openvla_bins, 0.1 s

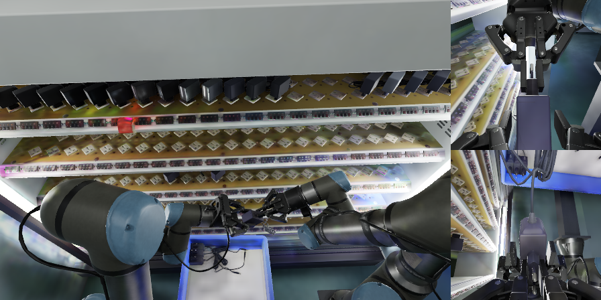R 131 237 852, -85 45 28, 16 73 -66, 14. L 96 263 871, 90 17 41, 16 74 -66, 54. Camera 948, -2 -67 -74

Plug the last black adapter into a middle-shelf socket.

128 128 128 128 128 128 1 128 128 128 128 128 128 145
